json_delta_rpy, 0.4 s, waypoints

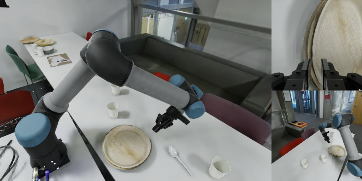R 504 -192 88, -71 16 -69, -65 23 72, 14. Camera 87 -523 735, 49 63 -60, 80 -60 3

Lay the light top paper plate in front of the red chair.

{"arm": {"position": {"x": -38.3, "y": 8.3, "z": -44.1}, "rotation": {"roll": 0.1, "pitch": 0.0, "yaw": 0.0}}}
